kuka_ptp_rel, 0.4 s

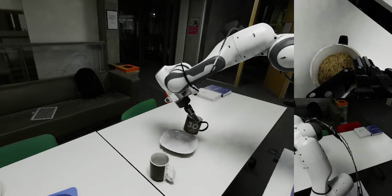R joints 19 37 -6 -86 -11 85 -30, 529 72 175, -53 -38 -76, -69 72 12, 6. Camera 148 823 629, 67 -64 -39, -68 -73 3

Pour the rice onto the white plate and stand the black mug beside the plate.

PTP_REL {A1 2.53, A2 7.95, A3 4.13, A4 14.61, A5 5.10, A6 -4.38, A7 0.35}
GRIP(0.3)
